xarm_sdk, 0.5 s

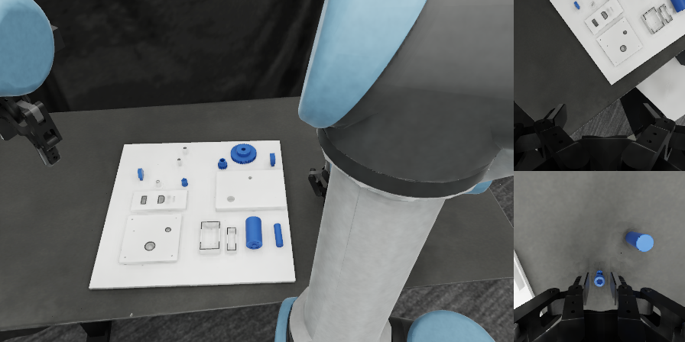R 383 -243 37, 0 1 -100, -36 -93 -1, 26. L 331 250 321, 2 0 -100, -66 -75 -1, 85. Camera -130 2 726, 67 -10 -74, -15 -99 0
right.set_servo_cartesian([383.2, -243.1, 37.0, -179.7, 0.2, -21.0])
right.set_gripper_position(261)
left.set_servo_cartesian([330.8, 249.8, 320.9, -179.3, -0.8, -41.3])
left.set_gripper_position(849)

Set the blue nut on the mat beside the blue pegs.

right.set_servo_cartesian([383.5, -243.8, 57.8, -179.7, 0.3, -20.9])
right.set_gripper_position(262)
left.set_servo_cartesian([330.7, 249.8, 320.8, -179.3, -0.8, -41.3])
